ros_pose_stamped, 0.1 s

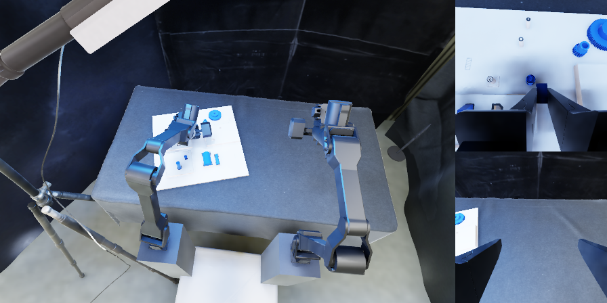R 357 -246 285, 77 2 -64, 1 -100 -2, 86. L 444 208 56, 56 11 -82, 27 -96 6, 10. Camera -168 7 952, 51 3 -86, 8 -100 2
right_pose: {position: {x: 0.3573, y: -0.2460, z: 0.2855}, orientation: {x: -0.906, y: 0.001, z: -0.423, w: 0.010}}
right_gripper: {position: 0.0860}
left_pose: {position: {x: 0.4437, y: 0.2083, z: 0.0564}, orientation: {x: -0.945, y: -0.137, z: -0.297, w: 0.014}}
left_gripper: {position: 0.0095}

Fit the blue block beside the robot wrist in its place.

right_pose: {position: {x: 0.3574, y: -0.2461, z: 0.2858}, orientation: {x: -0.906, y: 0.001, z: -0.423, w: 0.010}}
left_pose: {position: {x: 0.4171, y: 0.2429, z: 0.0523}, orientation: {x: -0.947, y: -0.138, z: -0.290, w: 0.001}}
left_gripper: {position: 0.0000}
